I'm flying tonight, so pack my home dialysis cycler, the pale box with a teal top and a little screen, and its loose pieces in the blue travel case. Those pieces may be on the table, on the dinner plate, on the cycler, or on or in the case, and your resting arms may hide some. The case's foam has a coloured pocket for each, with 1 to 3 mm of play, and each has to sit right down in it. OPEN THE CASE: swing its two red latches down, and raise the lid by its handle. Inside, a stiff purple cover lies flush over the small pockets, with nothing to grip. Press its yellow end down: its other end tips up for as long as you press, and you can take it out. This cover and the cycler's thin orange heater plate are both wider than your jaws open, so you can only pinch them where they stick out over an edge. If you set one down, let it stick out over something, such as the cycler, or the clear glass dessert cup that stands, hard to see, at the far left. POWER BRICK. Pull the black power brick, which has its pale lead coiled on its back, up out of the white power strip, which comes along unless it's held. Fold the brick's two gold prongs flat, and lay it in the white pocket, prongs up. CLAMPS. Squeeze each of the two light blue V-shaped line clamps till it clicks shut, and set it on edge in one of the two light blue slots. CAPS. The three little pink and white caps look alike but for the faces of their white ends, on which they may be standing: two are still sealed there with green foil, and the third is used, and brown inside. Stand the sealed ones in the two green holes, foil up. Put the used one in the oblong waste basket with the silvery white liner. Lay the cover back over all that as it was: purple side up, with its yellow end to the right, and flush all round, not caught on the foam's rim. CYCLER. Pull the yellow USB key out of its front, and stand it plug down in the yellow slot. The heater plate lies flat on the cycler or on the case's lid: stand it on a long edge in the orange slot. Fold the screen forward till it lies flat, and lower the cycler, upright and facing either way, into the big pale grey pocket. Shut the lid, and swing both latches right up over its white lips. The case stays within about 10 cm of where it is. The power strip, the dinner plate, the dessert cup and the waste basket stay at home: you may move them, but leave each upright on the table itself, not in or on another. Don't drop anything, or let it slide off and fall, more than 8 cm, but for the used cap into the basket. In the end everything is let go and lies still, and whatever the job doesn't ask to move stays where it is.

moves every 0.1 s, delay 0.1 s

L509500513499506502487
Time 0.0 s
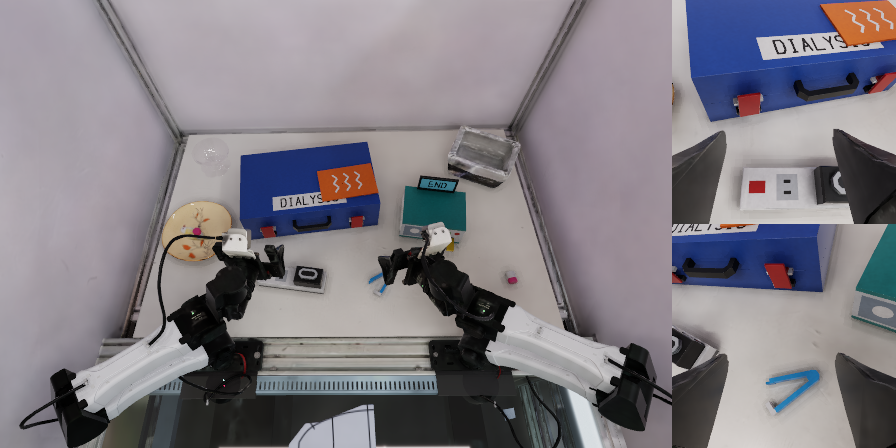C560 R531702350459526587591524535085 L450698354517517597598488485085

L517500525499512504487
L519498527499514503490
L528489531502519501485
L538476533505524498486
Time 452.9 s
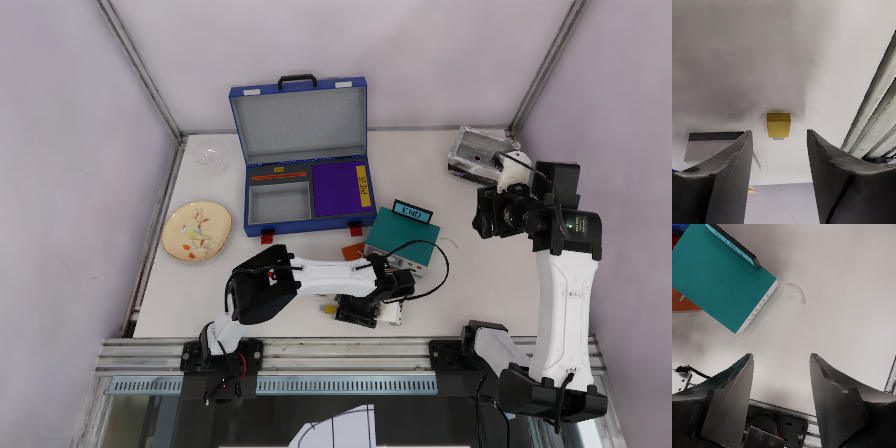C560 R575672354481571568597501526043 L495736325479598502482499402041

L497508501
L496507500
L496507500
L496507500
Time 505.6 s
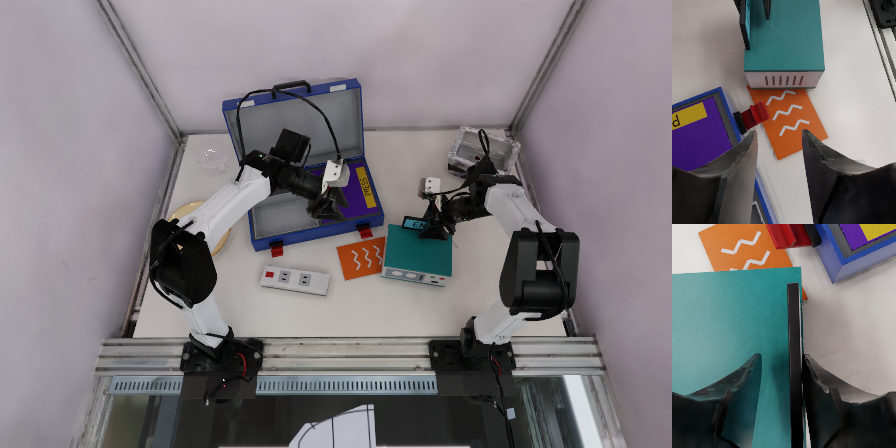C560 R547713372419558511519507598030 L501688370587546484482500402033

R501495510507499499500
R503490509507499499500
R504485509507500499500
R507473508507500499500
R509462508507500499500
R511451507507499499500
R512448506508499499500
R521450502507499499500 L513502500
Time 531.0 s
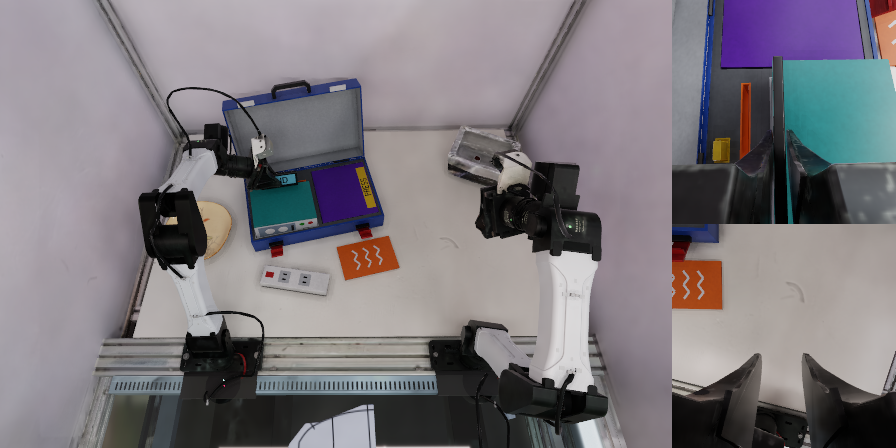C560 R575672354482571568597501525030 L455707408588544517519500402007

L498505499
L498505499
L499504499
L499504499
L499504499
L499504499
L499504499
L500503499
L500503499
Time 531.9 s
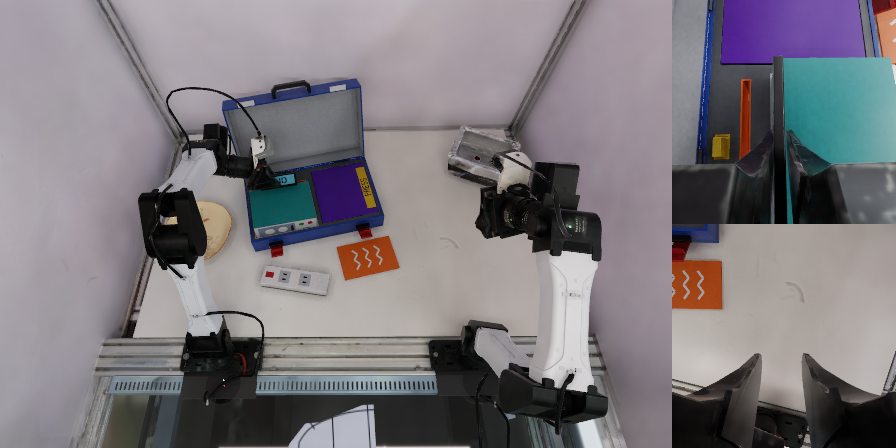C560 R575672354482571568597501525030 L454708408588545517520499402007

L501503499
L501503499
L501502499
L502502499
L502502499
L502502499
L502501499
L502501499
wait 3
L500501500500500500524
L500501500500500500524
L500500501501500500521
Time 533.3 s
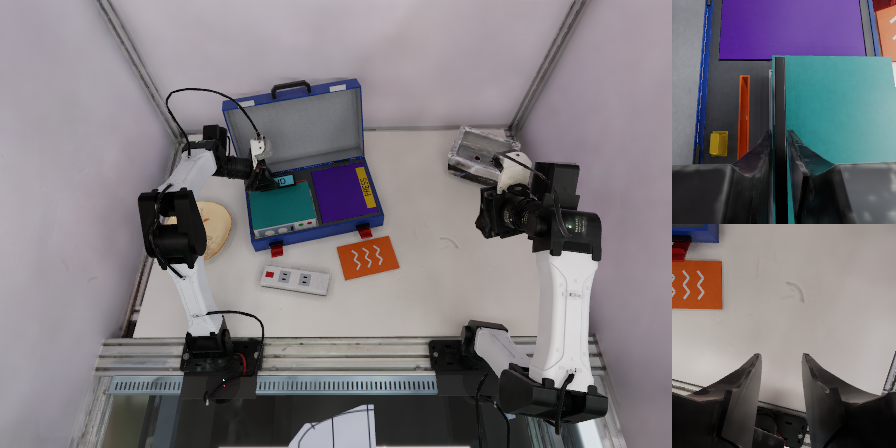C560 R575672354482571568597501525030 L454709408587546517520497402019

L501495503
L501492503503500500500
L501492503503500500500
L500493503503500500500
L501487500503500499507
L502482497503500500507
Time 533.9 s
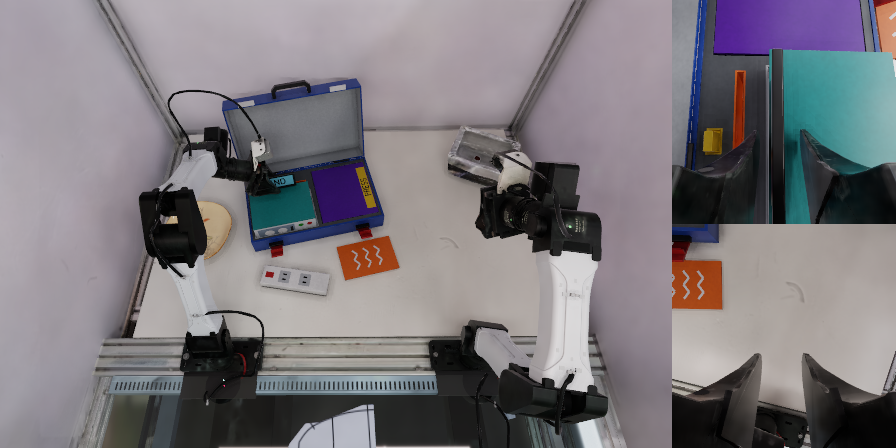C560 R575672354482571568597501525030 L454710407587546516520496402031

L503476494503500500511
L503471491503500500507
L504471486502500500513
L505475482501500500509
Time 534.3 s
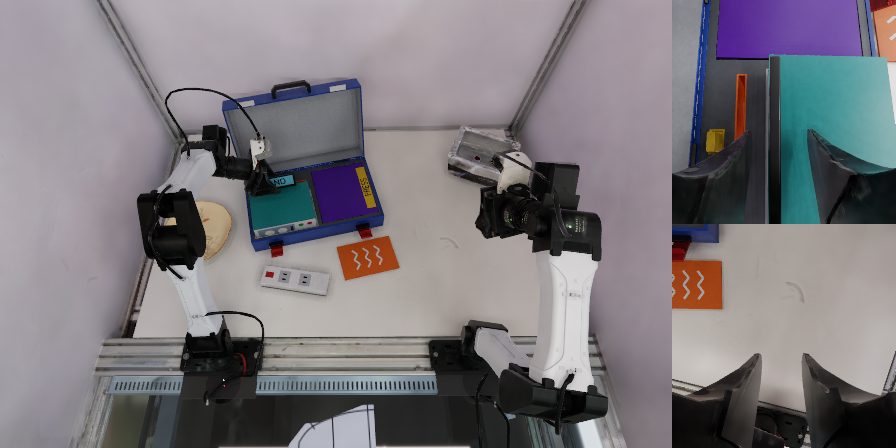C560 R575672354482571568597501525030 L454707407587546517521498402043

L506482478500500500515
L507488475499500500510
L507493476500500500509
L506494478
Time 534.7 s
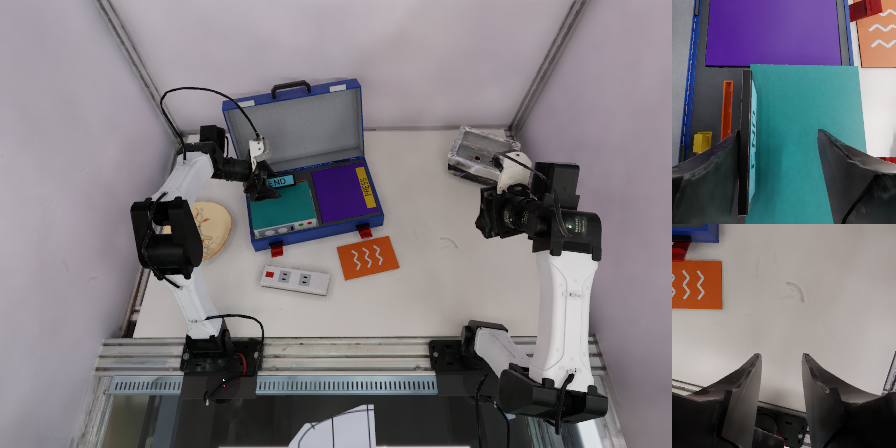C560 R575672354482571568597501525030 L455703401587546517521498402060

L506497479
L506500479
L506504482
L506507484
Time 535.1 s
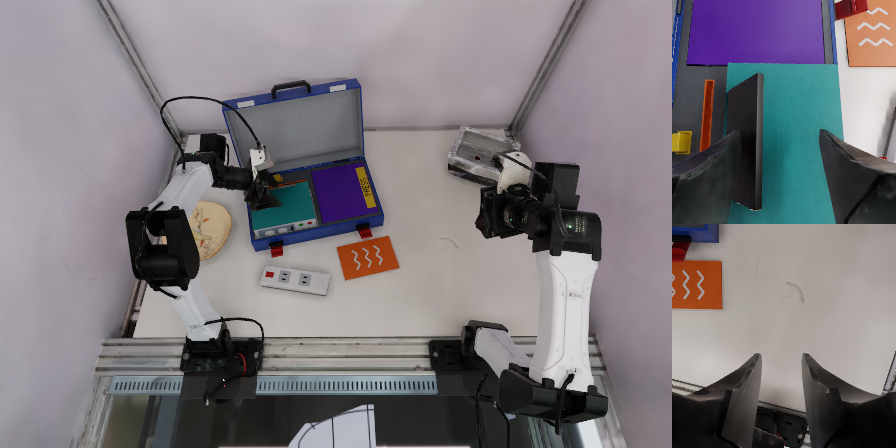C560 R575672354482571568597501525030 L456703395587546518521498402062

L505504490
L504505493
L503505495
L502507495
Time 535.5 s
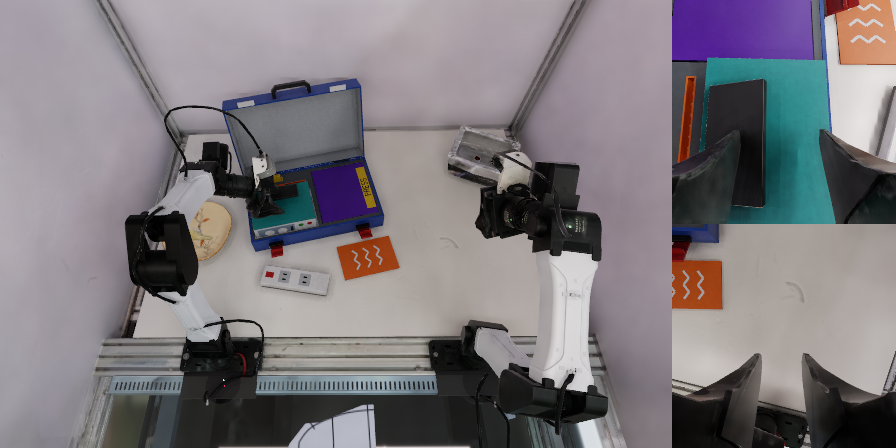C560 R575672354482571568597501525030 L457706391587546517521497402062

L502503497
L502502498
L502502499
L502504498
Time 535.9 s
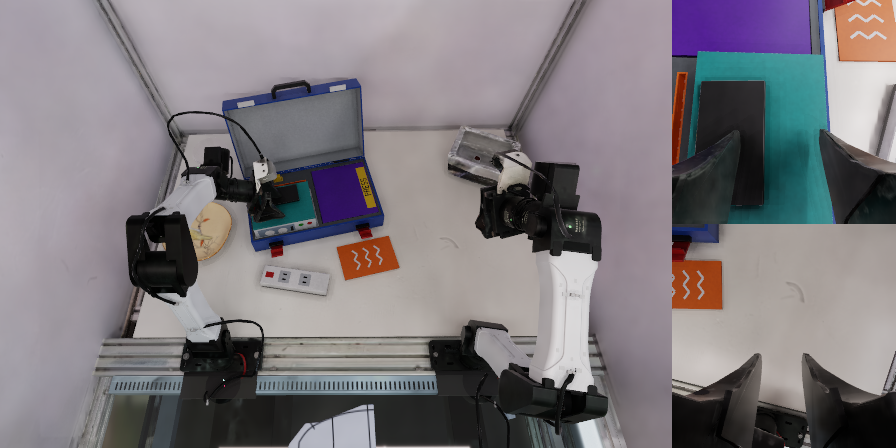C560 R575672354482571568597501525030 L457709390587546517521497402062

L502505498
L501505498
L501505498
L501505498
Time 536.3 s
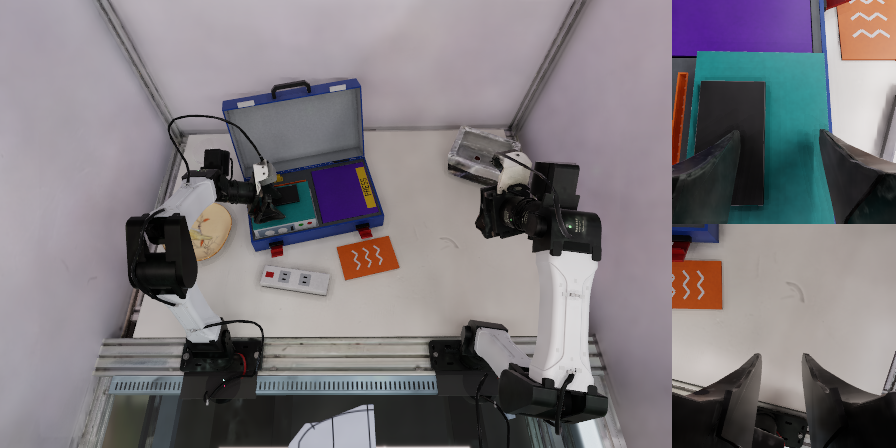C560 R575672354482571568597501525030 L458710390587545518521499402062

L501505498
L501504498
L501504497
L501504497
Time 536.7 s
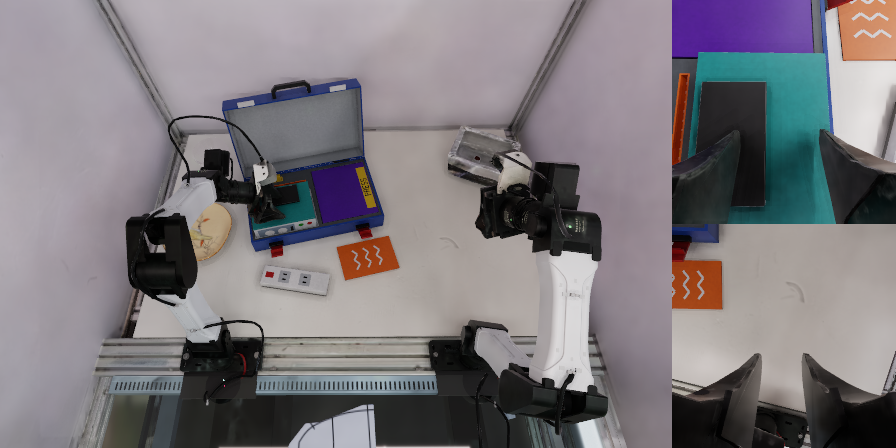C560 R575672354482571568597501525030 L458710390587545518521500402062

L501504497
L501504498
L501504498
L501504497
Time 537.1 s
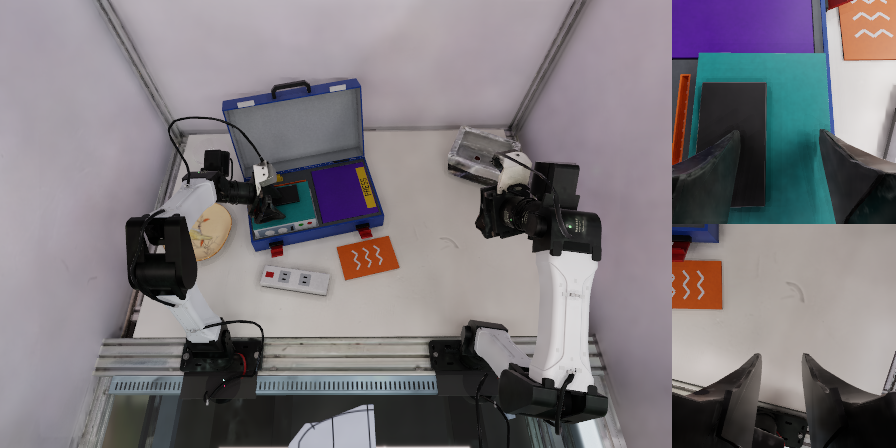C560 R575672354482571568597501525030 L458710390587545519521501402062

L500503498
L500504498
L500503498
L500503498
L500503498
L500503498
L500503498
R491512501501497500500 L498493497
R482524502501495500500 L496483497
R475535503501493501500 L494473498
R482525504502496500500 L494473499
R484522508504497500507 L495469499504500500500
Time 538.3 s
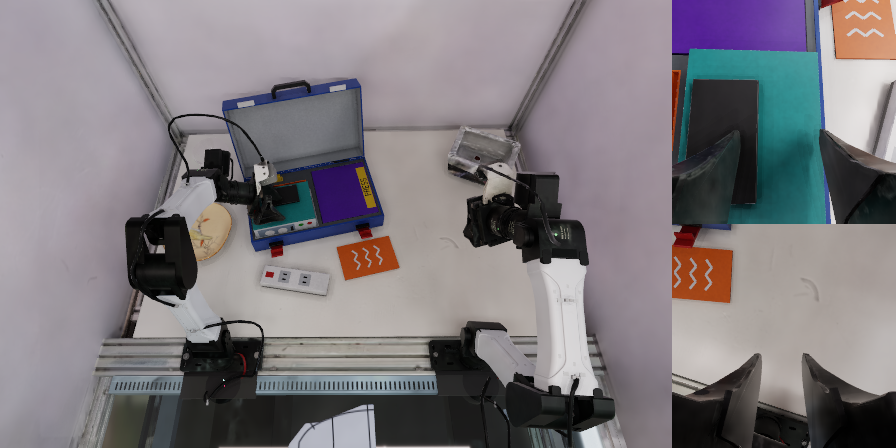C560 R569681352476572565594502533030 L457709388587547516521495402062

R483523511505497500507 L497465501510501499500
R477532509505495501506 L498459500515501499500
R483523508504497501500 L499459503516501498500
R483521510505498501505 L503464497521501499489
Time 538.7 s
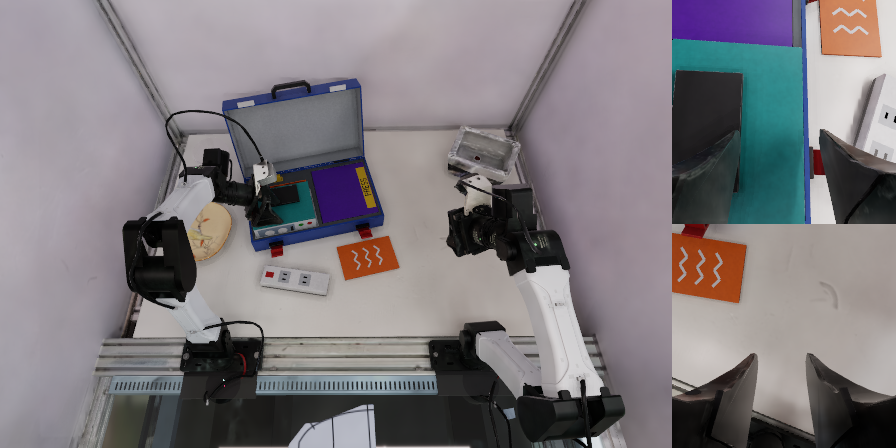C560 R562690352471572563592502540037 L457707385586550515522492403062

R481521512506498501500 L506475490523502499489
R476530511506496501500 L509482484526502500492
R483523509504497501500 L507478497525501499500
R483521511505498502500 L507474503528500499491
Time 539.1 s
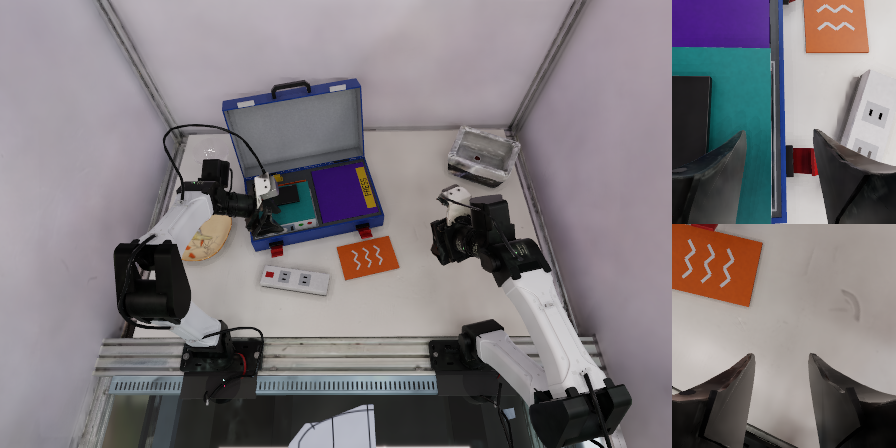C560 R556700353466571562589502546041 L459706376585550517520500402052

R480521512507498502500 L507474504530500499491
R474531510506495502500 L509478496531500500493
R481523508505497501500 L507475501528501499500
R481519512506498502500 L508472504529500499494
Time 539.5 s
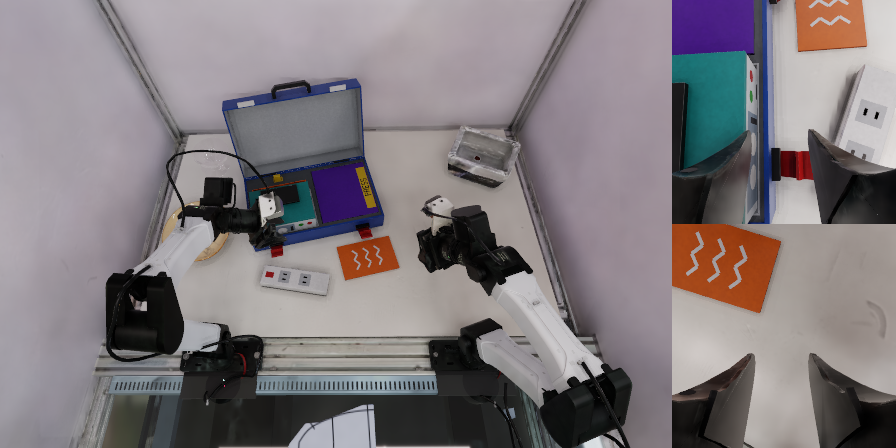C560 R550710353462570560586502552041 L461707368583550523519514403043

R479521514506497502500 L508473504529500499494
R474530511505495502500 L510477496530500499500
R480523509504497502500 L509473500527501498500
R481520510505498502500 L508471502528500498500
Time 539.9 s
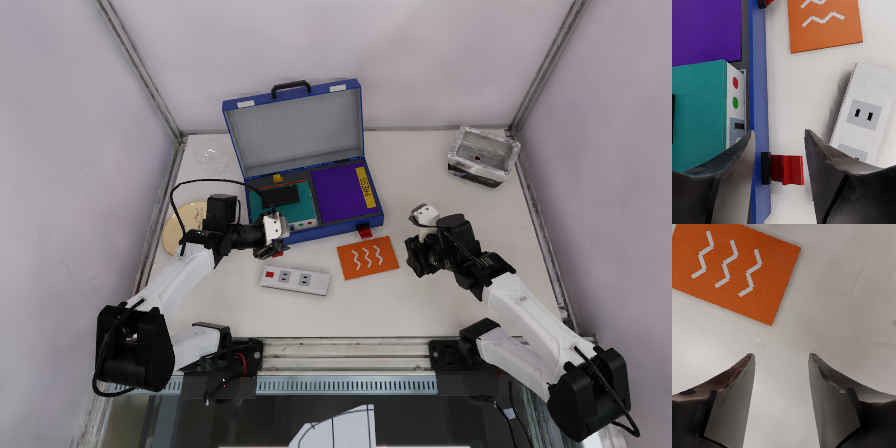C560 R543718354457569559582502557041 L463709362582549529517528405037

R483514512506499503500 L508471503528499498500
R482513511507498503500 L509475498527500499500
R487511509505499502500 L508472503524500498500
R489508508505500502500 L505469510522499497500
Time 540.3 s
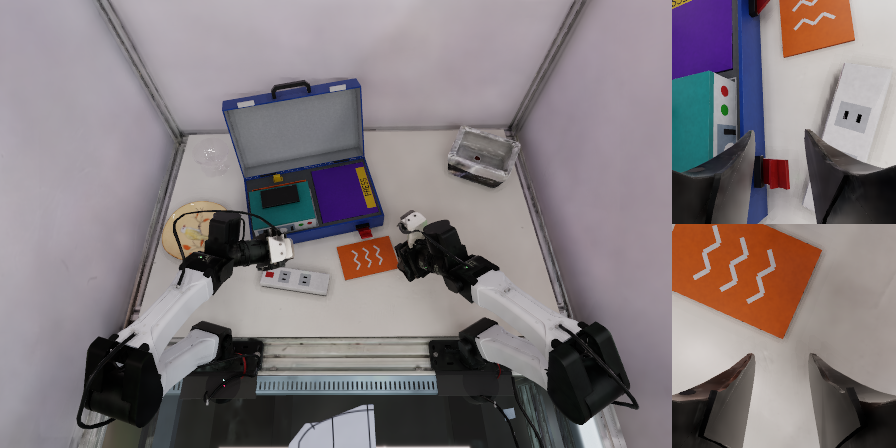C560 R539725355454568558579502561041 L466709356582547534514541410037

R490506508504500502500 L504471513520498496500
R491507506504500501500 L504473510518499496500
R493508505 L505471510517500496500
R494507504502500501500 L505469511517500495500
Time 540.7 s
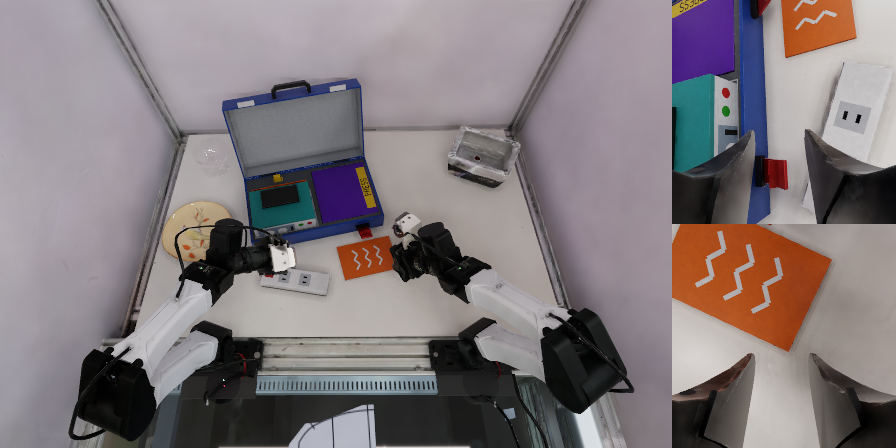C560 R536728356453566558578501562041 L466709354580546538514548413037

R494507504 L506471510517500495500
R494508503502500501500 L506472508517500495500
R494508502 L506471507517501495500
R495505502 L505469510516500495500
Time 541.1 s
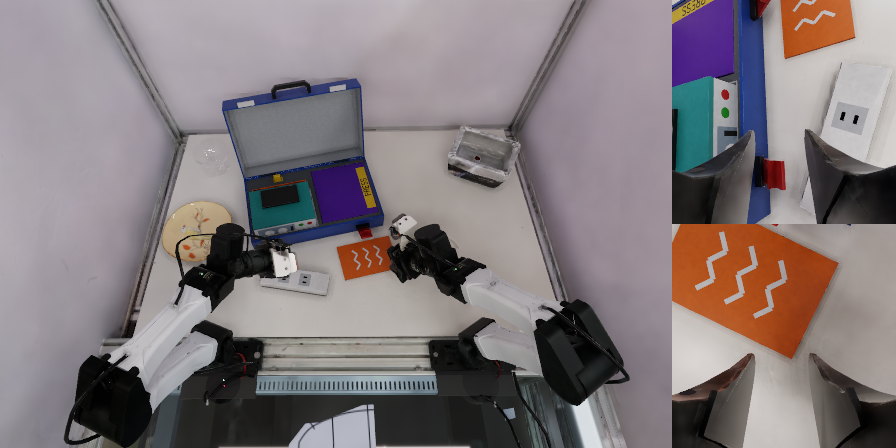C560 R534730357452566558577501563041 L467710353580545540513551415037

R497502503 L505469512515500495500
R498501502 L505470513514500495500
R499501501 L504471513514501494500
R500502501 L504470513514501494500
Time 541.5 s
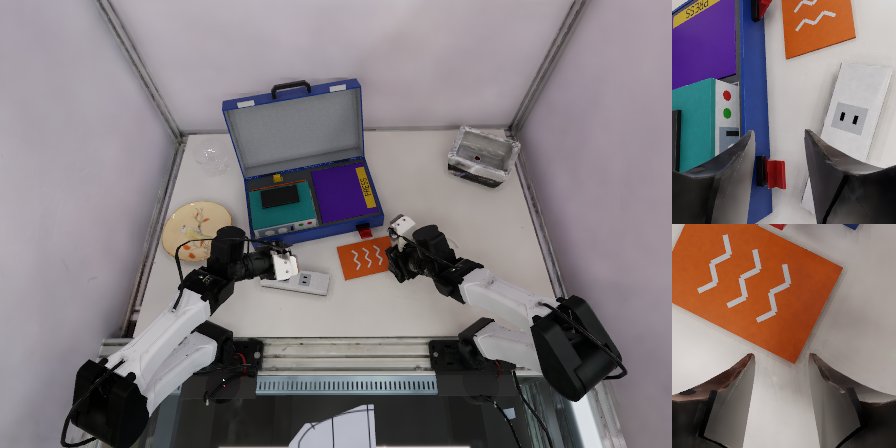C560 R533730357451565558577501564041 L467709353580545541513553416037

R501503500 L504470513513501494500
R501503500 L506472511512502495500
R501502500 L505475510511502495500
L504479508509502496500
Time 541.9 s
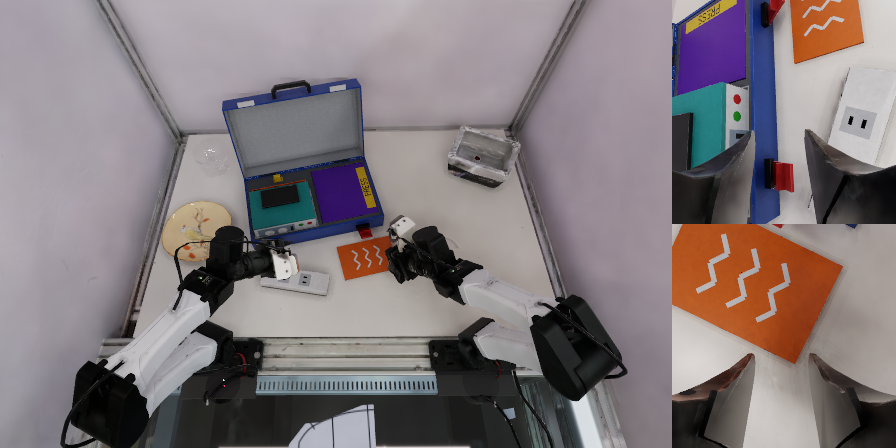C560 R533731357451565559578501563041 L467707354580541543514556419037

L503483506507501497500
L502488504504501498500
L501492502
L501495502
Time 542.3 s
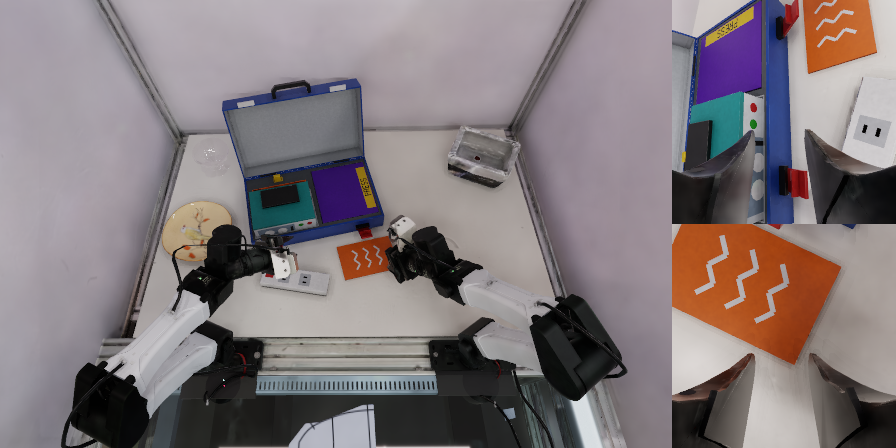C560 R533731357452564559578501563041 L468704355582536544515561422037

L500497501
hold
hold
hold
